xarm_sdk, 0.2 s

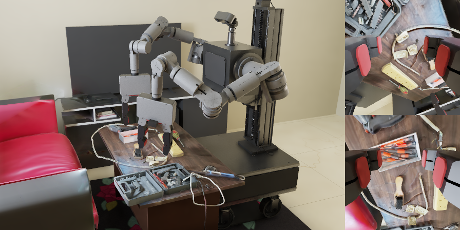R 474 -246 108, -1 -1 -100, -99 17 1, 106. L 487 165 123, -3 -26 -96, 75 -65 16, 106. Camera 936 1683 870, -32 -88 -34, -94 34 0
right.set_servo_cartesian([474.1, -245.5, 108.3, 179.6, -0.4, -99.9])
right.set_gripper_position(850)
left.set_servo_cartesian([486.8, 165.2, 122.7, 170.7, 12.4, 47.0])
left.set_gripper_position(850)

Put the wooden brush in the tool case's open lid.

right.set_gripper_position(848)
left.set_servo_cartesian([509.3, 104.4, 110.9, 172.5, 14.3, 60.5])
